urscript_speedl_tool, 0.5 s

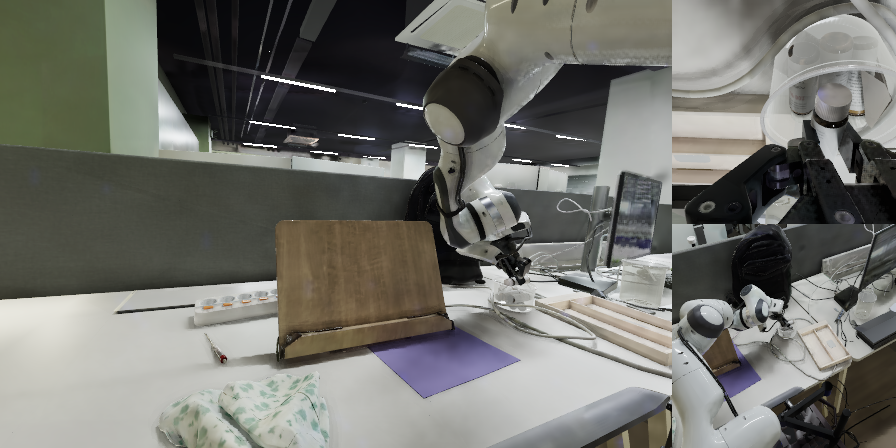R 555 215 783, 56 82 14, -25 1 97, 22. Camera 305, 0 10 100, 100 -5 0

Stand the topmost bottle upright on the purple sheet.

speedl(in_tool([0.078, -0.055, -0.085, -0.05, 0.51, 0.06]), a=5)
rq_move(254)
